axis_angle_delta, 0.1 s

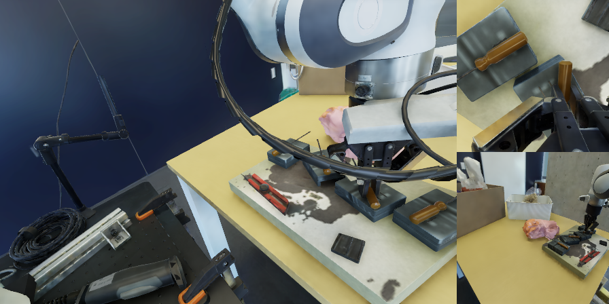R 606 -219 88, -2 -2 -100, -70 72 0, 13. Camera 294 -361 377, 39 78 -49, 81 -55 -22

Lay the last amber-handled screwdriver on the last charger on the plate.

position: 0.4 0.1 -0.1; rotation: 0.54 -0.60 0.59 1.5; gripper: 0.0
